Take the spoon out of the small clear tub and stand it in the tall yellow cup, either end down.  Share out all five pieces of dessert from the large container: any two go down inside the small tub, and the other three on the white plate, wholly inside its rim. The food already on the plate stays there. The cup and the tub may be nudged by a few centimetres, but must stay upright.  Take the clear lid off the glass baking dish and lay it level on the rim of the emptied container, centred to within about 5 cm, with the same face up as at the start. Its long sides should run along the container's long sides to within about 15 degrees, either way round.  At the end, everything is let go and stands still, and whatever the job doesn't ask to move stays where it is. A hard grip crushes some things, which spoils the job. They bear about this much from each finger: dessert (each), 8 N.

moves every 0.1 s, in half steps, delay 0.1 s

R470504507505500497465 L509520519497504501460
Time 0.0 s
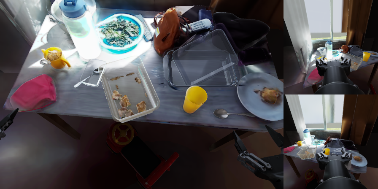C563 R572621288484529594599499517090e569628133 L410611302536523590593500463090e380627150

R443506515510500495465 L518542537495508503460
R419506516512498495474e497492489 L520554548495508503460e442478545
R444502512508498496492e516482490 L513538531496506501475e447470527
R443512509501496496500 L514544530494508500487
R436510516504498495500 L517552539495508503495
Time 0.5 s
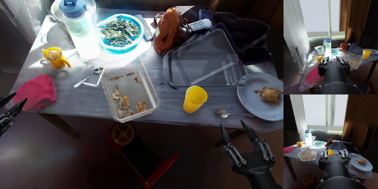C563 R560622291486523596598493516056e569628132 L414619310541526587591500458039e371624157

R421506519506496495500 L518558548495508503500
R444504512e519498514 L513538531496506501500e462478540
R446506512497498497500e533500527 L511538533496506501500e460474542
R436514517492498493500 L517550539494508505500
R420508521491496495500 L519560546492508504500
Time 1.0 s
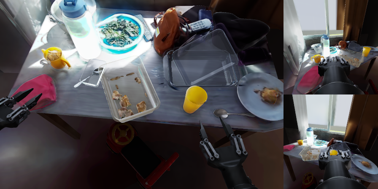C563 R547625295487524596598489516056e573629137 L418629319546530584588500452036e363621169

R445502514494496498500 L513538531496506501500
R445500514490496497500e536512564 L513538533496506501500
R442512517483498495500e613470613 L516548541495508503500e484494558
R424508520481494494500 L518556550495508503500e485496567
R450508512485494493500 L511538531495504503500
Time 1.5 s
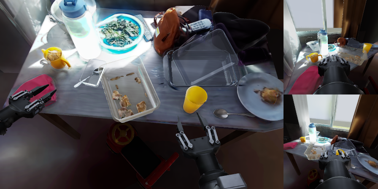C563 R532628300487536592598488518056e585630157 L423640329551533579584500446036e360621182

R457506511487494494500e576444618 L511540531495506503500
R456512513480498496500e567436645 L516546541497508503500
R454512519477496493500 L516556549495508503500
R468502515487496494500 L513538531496506501500
R465506516483498495500e509458618 L502516515
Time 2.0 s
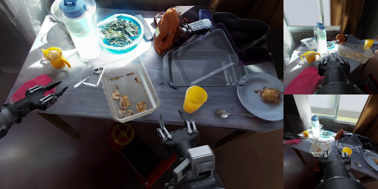C563 R521631303486552584597488523056e603616192 L427651338555537575581499441036e360623194

R451520516468498496500e497444656 L499504504
R449510528465498491500
R451510529466498494500
R454510527466498495500e461442624
R462514528464500493500e461434611
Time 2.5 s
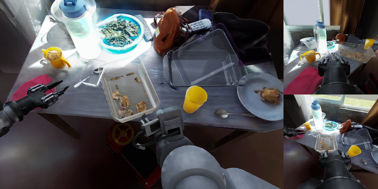C563 R508637305486575564596493528056e599606223 L427652340555538574580499441036e361624196

R480504523481500494500
R483506520482500496500
R478514510476500497500e477448552
R478506518480500498500e476436555
R493502515489502496500
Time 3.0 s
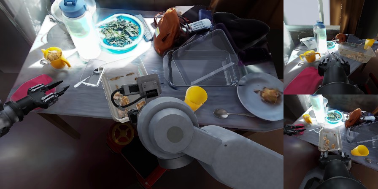C563 R501640308488588546595497531056e592594241 L427652340555538574580499441036e361624196

R493504510490502497500
R487506507488500498500e488454525
R489506509488500498500e490442526
R496504511490502497500
R489506507488500498500
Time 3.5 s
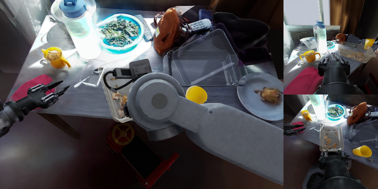C563 R498641310490593536595499531056e588583248 L427652340555538574580499441036e361624196

R489506507488500498500e483454522
R493502508492500498500e491444516
R504500508
R503502503
hold
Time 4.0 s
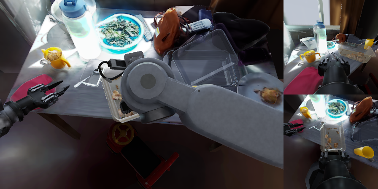C563 R496642311490595530595500531056e585574253 L427652340555538574580499441036e361625196

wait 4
R487516521498494506500 L504510499508498494500
R473536540499488510500 L511520499516496488500
R483540547498488506500 L510534495514496488500
R486540546499488504500e462400520 L511532499517498486500
R487536548501488504500 L510528503517498486500
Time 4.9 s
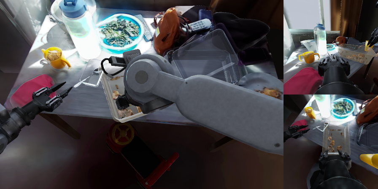C563 R489648317481594527591507540056e582563255 L429654340557524579581500442036e365629193

R491536541499490504500 L508532501512496489500
R493528529499494504500e468468515 L504522499509498492500
R500512519e477466507 L508518507508498494500
R504502508 L512516514508498494500
L516514516506498494500
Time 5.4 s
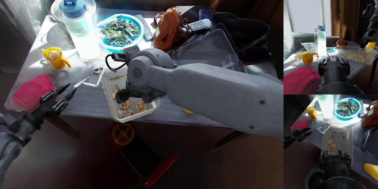C563 R487654325476594525588510546056e575552258 L432659341557511582582500443036e372635192

Re480464502 L508510509
Re474454502 L506504508
R506498502 L505500512
L508500515
Re475460500 L507502513
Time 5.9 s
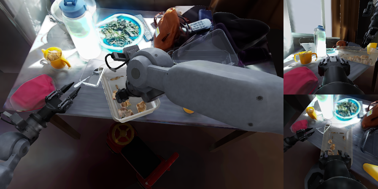C563 R487654325476594525589510545056e572546258 L434661343557508582582499443036e376638194

Re468450500 L507502513
R503498503 L503502509
L501500504
Re485480500
Re485480500
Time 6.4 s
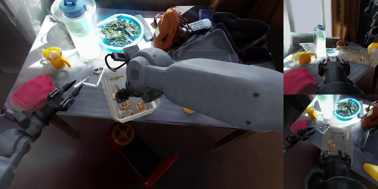C563 R487654325476594525588510545056e569542258 L436661345557508582582499443036e377639196

hold
hold
hold
hold
hold
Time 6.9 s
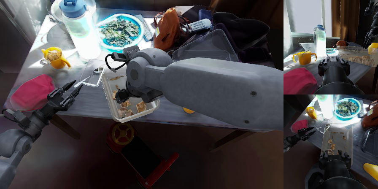C563 R487654325476594525588510545056e568540258 L435661345556508582582499443036e377639196

hold
hold
R493528508 L500500500503500499464
R487554515 L500500500503500499464
R488562511 L500504500500500500475
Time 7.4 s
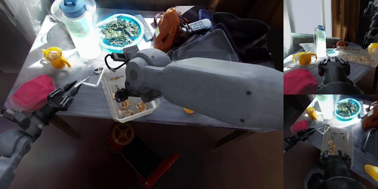C563 R486657326476594526588510546056e567541259 L435661345556507582582499443020e377639196

R491552510 L500502500500500500487
R490542512e472516516 L500502500500500500487
R493538508e472512514 L500502500500500500487
R498530508
R501520504
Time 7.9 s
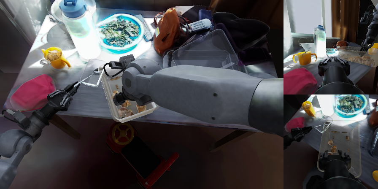C563 R483668329476594525588510546056e561547264 L435661345556507582582499443014e377639196

R497516503
R497516503
R497518503
R497518501
R497518503
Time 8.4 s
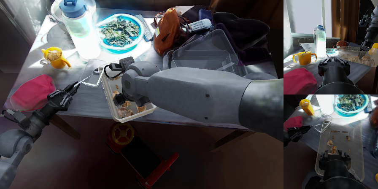C563 R482672330476594525588510545056e559549265 L435661345556507582582499443014e377639196

R497518503
R499512502
R500506500
hold
hold
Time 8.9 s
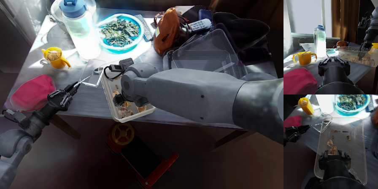C563 R482674330476594525588510545056e558551266 L435661345556507582582499443014e377639196

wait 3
R500500500498498499480
R500500500500498500480
R502500501500500500486
R501500496
hold
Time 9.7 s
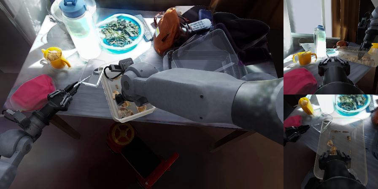C563 R481674331476594525588510546037e558551266 L435661345556507582582499443014e377639196

hold
R500500500500500500505
R500500500500500500505
hold
hold
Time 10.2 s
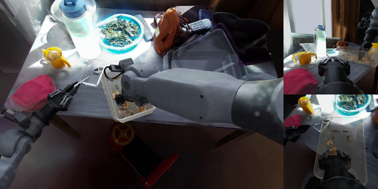C563 R482674330476594525588510546040e558551266 L435661345556507582582499443014e377639196

hold
hold
R500500500500500500492
R500500500500500500492
R500500500500500500494
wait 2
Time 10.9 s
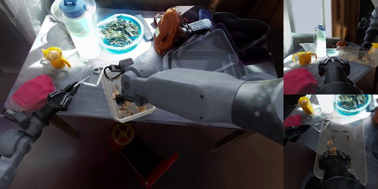C563 R482674330476594525588510546036e558551265 L435661345556507582582499443014e377639196

hold
R507472492
R516444484
R511450491
R511434485 L501456498
R519410472503498499500 L499414497
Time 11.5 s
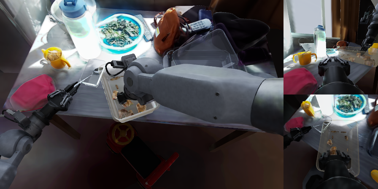C563 R485665326476594524588511546036e563543261 L436661345556509582583498444014e376638196

R535388482 L499378497
R544396480 L501368498
R559428493 L510390495504502501490
R563456507504500499500e527458460 L517406493503504503490
R568474509e517460466 L521416492501504503490
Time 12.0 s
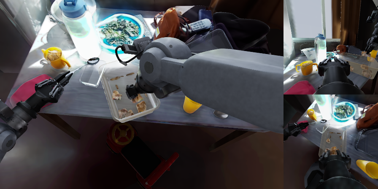C563 R496645324476594526588509547036e573532252 L435639344556510582583499444014e370634195

R548482507 L513434498
R549484509 L531442495501506504490
R557484512e510474476 L547446490495508509490
R574478519e510468469 L563430486498512512490e492490537
R553482517 L547446490499508508490
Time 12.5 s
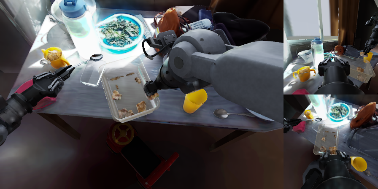C563 R510641325476594526588509547036e577525245 L442628343559518579580501440014e367631200

R554486515 L549454490499508508490
R560484515503500499500e505476478 L561460486494510513490
R577478522e502470475 L572448483495514515490
R553482517 L552454489499510508490e479466548
R554488515 L552460489498510508490e477460552
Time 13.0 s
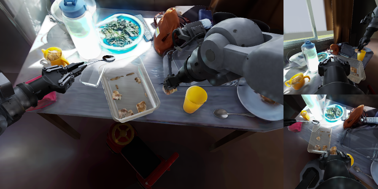C563 R524637328477594527588508547036e579520240 L456621340562529573575506434014e367628210

R563490514503502499500e500482485 L561466486493510515490
R577486520e497478484 L577450482495514515490
R554488515 L556458488499510508490e472434561
R553492517 L547468490498510512490e461402565
R564494516503500499500e493488496 L562474482492512512490
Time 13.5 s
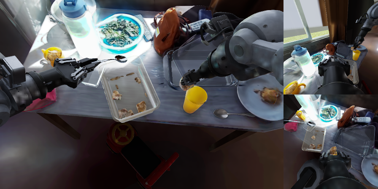C563 R538635331478593528588507547036e579518237 L469615338564540566569508428014e362614226

R580496519e489486496 L570462484493514515490
R556496516 L549474490496510511490e491402562
R555498517 L544476493498508512490e500402559
R564502518503500499500e490496505 L559480487494512513490
R580506519e487498508 L572470483493516515490
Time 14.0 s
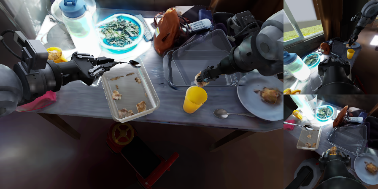C563 R552635334478593529588506547036e579517236 L483611334564551557561510422014e360589243

R555504511 L549478490495510509490e522410549
R555506513 L546480494497508510490
R562510515503500499500e496510511 L559486487492512512490
R580514519e497514516 L579476481492516512490e558394554
R555508513 L546480494498510508490
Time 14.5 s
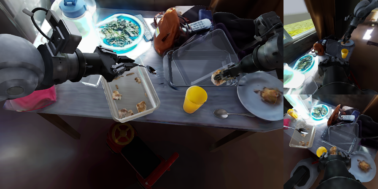C563 R568637337479593530588505547036e578519238 L498608331564562545552509415014e368567257

R553512512 L547488492498510508490
R562514515503500499500 L561494486491512510490e559426533
R579522516 L580486479491518510490e578408537
R553512512e502520515 L545484495498510508490
R552512514 L544492495496508507490
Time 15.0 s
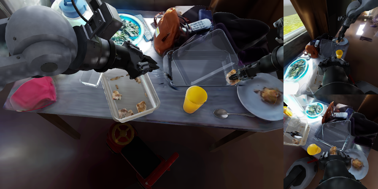C563 R582641339479593531589504546036e580524241 L513606327563570534541508409014e383549266

R560514517503500499500 L561498486491514508490e571444520
R576522518 L579494481489518509490e590432520
R555514511 L547492496496510507490
R552518514 L547492496496508505490
R558524516503498499500 L559498485491514508490e579458508
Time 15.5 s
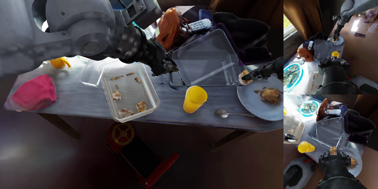C563 R595645342480593531589504546036e582532245 L526606325560576523531504405014e399537270

R567532513 L576494480491516508490e597450505
R549522511 L550492495494510505490
R534522511503502499500e514534502 L520494502
R527524508e515532500 L503496503e519466487
R523526505 L503496497e519456481
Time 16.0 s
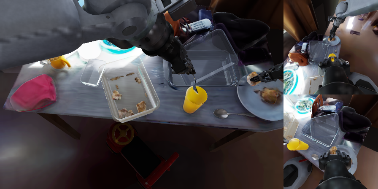C563 R607652344480593532589503546036e585543248 L537607322559580513523499403014e413531271

R519520506 L501496498
R515514507503498499500 L501496496
R513512506 L504496495e516470484
R511510506 L504496495e521460479
R509510505
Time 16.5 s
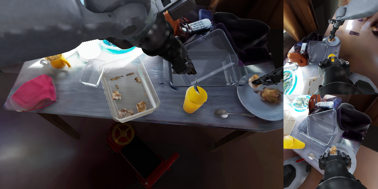C563 R611657345480593532588502547036e586549249 L538606322559580513522499403014e417524268

R509510505
R509510505
R507504504 Le520470483
R503500503 Le520470483
R501496504 L497500503
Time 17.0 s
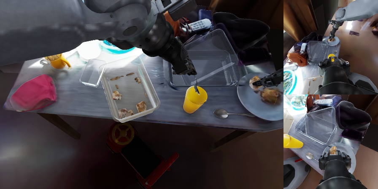C563 R613660345480593532588502547036e586552250 L538606322559580513522499403014e419521266

R499498504
R499498504
R499498504
hold
hold
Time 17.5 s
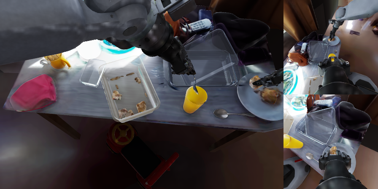C563 R613659345480592533588502547036e586553250 L537606322559580513522499403014e420519266

hold
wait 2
R500520500 L506530502502500501490
R499542502 L510558503504500501490
R501554498 L508578496
R500542500 L508578496501500504490
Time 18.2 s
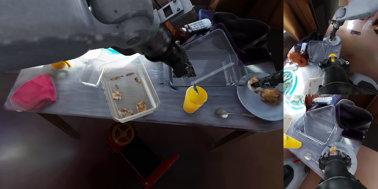C563 R613664345480592533588502547036e586556251 L539612323559580515523501403014e422522267

R501530503 L509576499
R499524504 L511572497503500503490e509548526
R499516502e505508497 L504546501e498538518
R500506500e506500495 L506534495497500501490
L506532502497500503490
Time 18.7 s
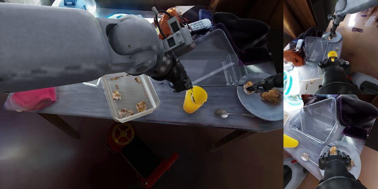C563 R613671345480592533588502547036e586562252 L541628323557581516523503403014e425530272

L504536501
L501526503
L501520504499500504490
L501518503496500505490
L502518501
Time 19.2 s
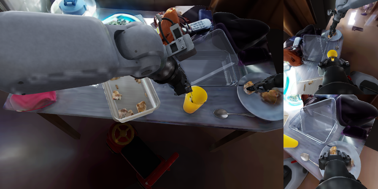C563 R613671345480592533588502547036e586562251 L542634323555583514522502403014e428533274

L501518504497500503490e506518508
L499518502496500505490
L504516501
L504512501499500502490
L502508501
